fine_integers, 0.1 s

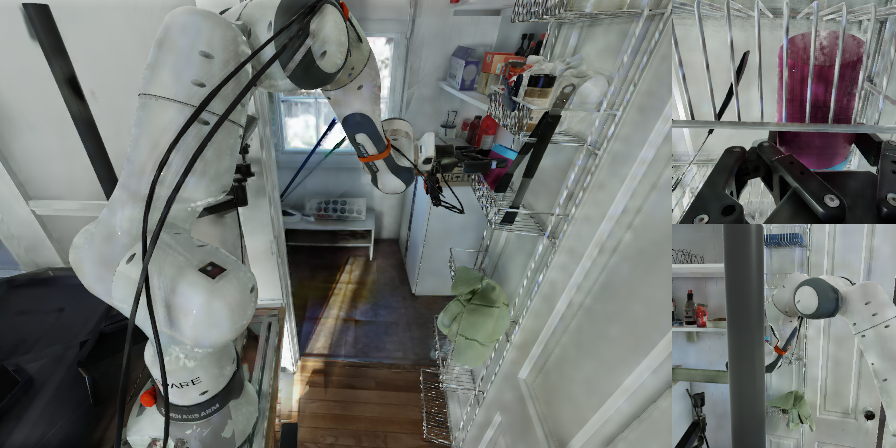R 656 413 336, 97 -24 9, 24 97 -2, 73. Camera 192 -282 592, 6 84 -53, 100 -6 0
65631,41344,33559,1609,14758,-2152,7302

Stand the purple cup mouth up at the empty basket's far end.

64964,41979,33097,1741,15140,-1923,3240
